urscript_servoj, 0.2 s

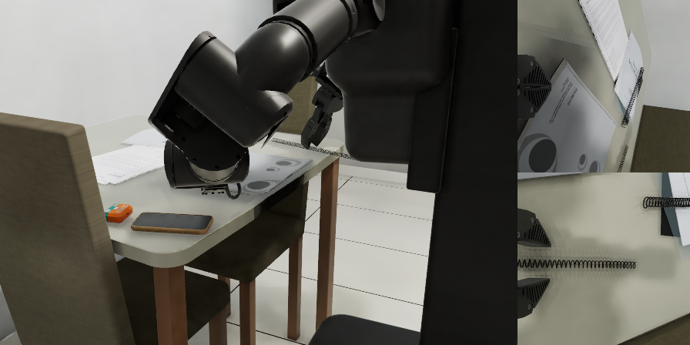R joints 44 -35 -38 -142 -109 60 -65, 258 -384 24, 39 -11 -91, -29 -96 -1, 38. L joints 8 80 -39 -133 44 -2 2, 318 85 67, 52 -74 -42, -82 -57 0, 0. Camera -264 1063 439, 41 -86 -31, -90 -43 0
servoj([0.7682, -0.6167, -0.6587, -2.4726, -1.8973, 1.0488, -1.1353]) # right
rq_move(164) # right
servoj([0.1474, 1.3950, -0.6767, -2.3188, 0.7636, -0.0380, 0.0365]) # left
rq_move(255) # left

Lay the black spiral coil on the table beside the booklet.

servoj([0.7633, -0.6093, -0.6444, -2.4631, -1.8690, 1.0514, -1.1186]) # right
rq_move(177) # right
